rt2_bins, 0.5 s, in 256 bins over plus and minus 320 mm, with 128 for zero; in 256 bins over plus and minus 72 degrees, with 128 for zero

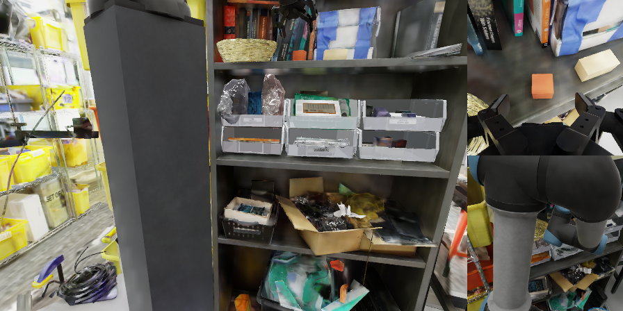R 581 63 88, 61 10 -79, 18 -98 2, 84. Camera -192 -392 -101, 69 67 -28, 70 -71 0

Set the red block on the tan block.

0 138 129 114 129 128 128 93
